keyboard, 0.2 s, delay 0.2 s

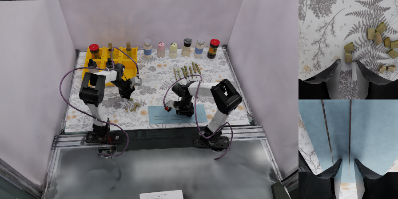R 238 1139 756, -2 100 -1, -6 1 100, 21. L -129 1112 878, 54 84 10, 20 -1 -98, 26. Camera 1155, 0 79 61, 100 0 0

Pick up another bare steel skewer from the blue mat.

R> a1 r3 x21
